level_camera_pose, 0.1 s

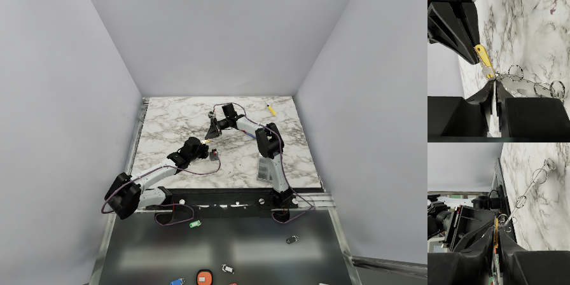R -37 823 508, -93 20 -32, 14 97 20, 3. L -71 830 460, 46 58 67, 2 75 -66, 2. Camera 952, 0 87 50, 100 0 0
R491706377407520468514597520003 L482707365546558567502575434002

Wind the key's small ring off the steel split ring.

R491707377407519468513597521000 L483708364546559567499575434000
